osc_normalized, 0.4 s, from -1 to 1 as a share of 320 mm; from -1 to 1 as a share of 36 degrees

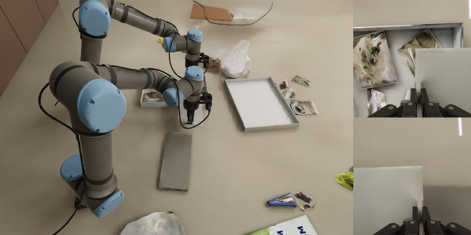R 508 -90 119, 1 0 -100, -27 -96 -1, 9. L 592 207 121, 0 0 -100, -27 -96 0, 9. Camera 280 -787 977, 15 64 -75, 98 -22 0

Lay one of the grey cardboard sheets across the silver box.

[0.030, 0.056, 0.000, -0.014, 0.013, 0.015, 1.00, 0.025, 0.059, -0.001, 0.000, -0.001, 0.006, 1.00]
